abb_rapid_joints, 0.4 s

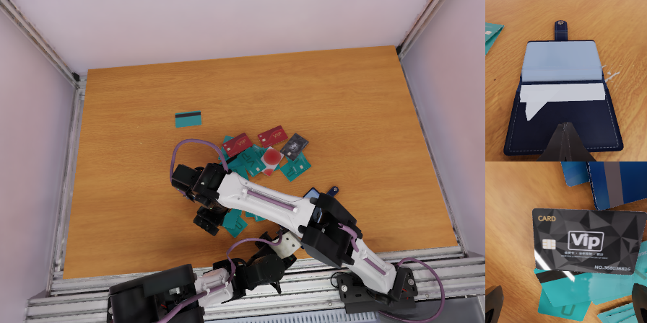R joints 59 135 117 -72 -3 6, 226 94 46, -6 2 -100, 80 -60 -6, 92. L joints -78 108 32 45 -22 -12, 146 -96 38, 53 -71 -47, -80 -59 0, 0. Camera 68 32 864, 34 -1 -94, -9 -100 -2
T_ROB_R: MoveAbsJ [59.1,135.1,116.9,-72.2,-3.1,5.8], vmax, fine, tool0;
T_ROB_R: g_MoveTo 92.4;
T_ROB_L: MoveAbsJ [-78.4,107.6,32.4,45.4,-22.2,-11.9], vmax, fine, tool0;
T_ROB_L: g_MoveTo 0.0;

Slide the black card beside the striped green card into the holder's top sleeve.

T_ROB_R: MoveAbsJ [59.0,135.2,117.8,-72.4,0.3,6.2], vmax, fine, tool0;
T_ROB_R: g_MoveTo 93.2;
T_ROB_L: MoveAbsJ [-78.4,107.6,32.4,45.3,-22.2,-11.9], vmax, fine, tool0;
